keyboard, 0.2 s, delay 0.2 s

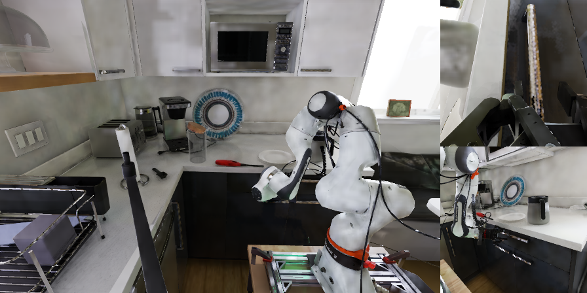R 446 634 994, 79 18 59, 1 95 -30, 45. Camera 559, 0 38 92, 100 0 0

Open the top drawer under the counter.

> s1
